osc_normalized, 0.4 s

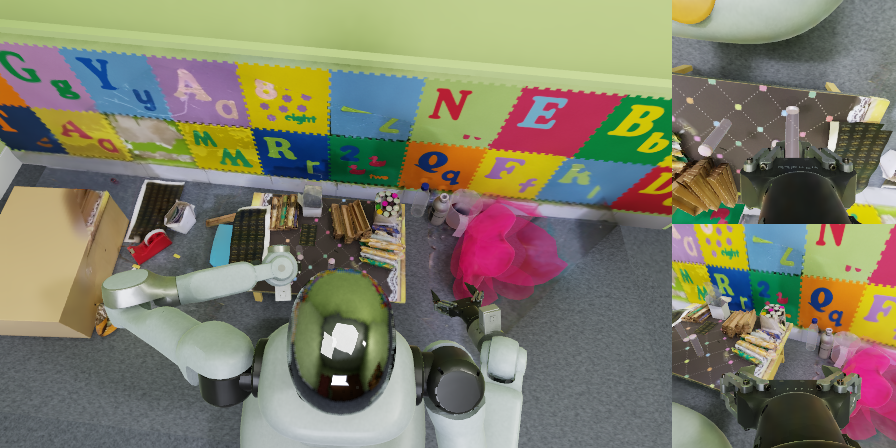R 299 -323 214, 78 22 -58, 27 -96 1, 102. L 391 164 91, 38 3 -92, -9 100 0, 21. Camera -116 13 1342, 48 0 -88, 3 -100 2

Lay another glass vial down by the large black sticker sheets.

[0.000, 0.000, 0.000, 0.000, 0.000, 0.000, -1.00, 0.018, 0.090, 0.011, -0.144, 0.584, 0.396, 0.83]
